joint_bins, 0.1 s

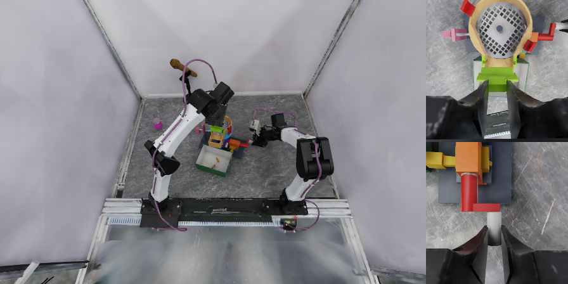R joints 5 98 55 -21 -44 -57, 343 -175 63, 24 73 -64, 95 -31 2, 17. L joints -46 117 139 -86 -16 -26, 318 23 283, 49 -11 -87, -27 -96 -3, 22. Camera -173 0 971, 50 5 -87, 1 -100 -5

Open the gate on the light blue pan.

128 128 128 128 128 128 0 131 128 125 129 132 129 36
